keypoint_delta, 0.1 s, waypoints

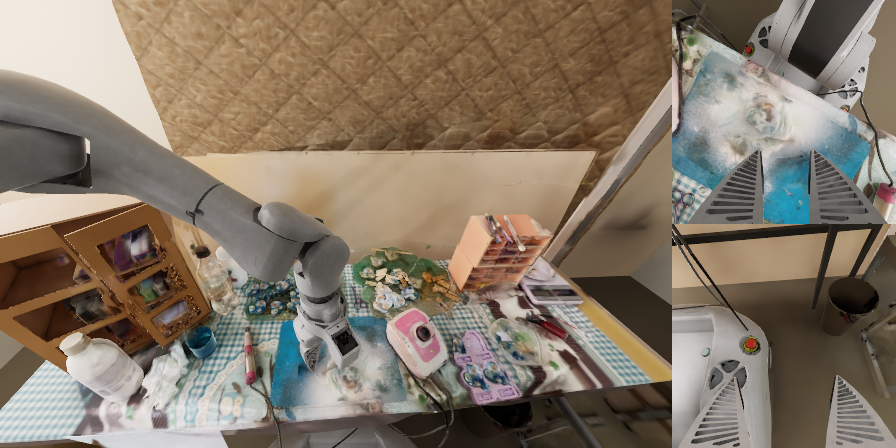R 367 816 -28, -2 87 49, 100 3 -2, 119. L -23 554 251, 1 100 1, -84 2 -55, 58. Base. Camera 618, 0 58 81, 100 0 0

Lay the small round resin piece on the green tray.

R499501501500499499500499499 L536514491495501498503501502 B499501499
